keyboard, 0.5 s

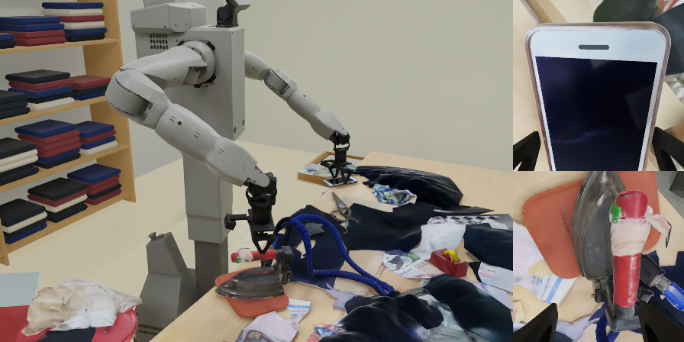R 11 682 1249, -2 98 20, -14 -20 97, 65. L 417 860 2230, 2 99 -12, -39 12 91, 89. Base. Camera 881, 0 34 94, 100 0 0

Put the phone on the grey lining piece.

L> f5 s3 i6 j3 x24
